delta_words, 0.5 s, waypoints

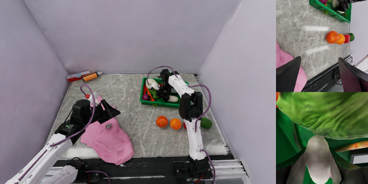R 216 790 561, -13 99 6, 28 -2 96, 43. L -129 619 332, 58 47 66, 66 -75 -4, 75. Camera 823, 0 79 62, 100 -1 0

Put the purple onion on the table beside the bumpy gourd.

R right 6 up 21 near 3 tipnear 1 open 15 L right 0 tipnear 1 open 1
